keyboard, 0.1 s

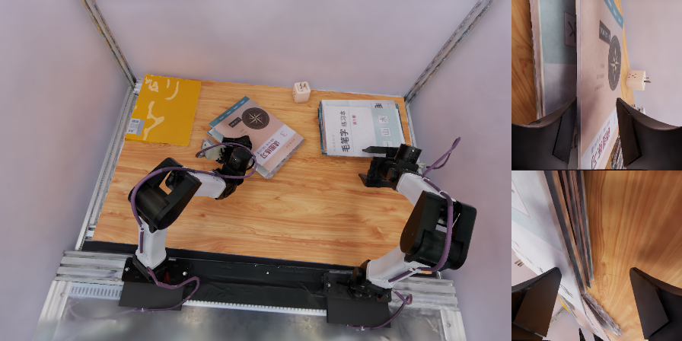R 407 868 425, 4 79 62, -5 62 -79, 84. L -30 858 493, -8 37 93, 32 -87 38, 43. Camera 921, 2 91 41, 100 -2 0

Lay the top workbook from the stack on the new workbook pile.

R> r13 w1 x1 L> a4 r2 s5
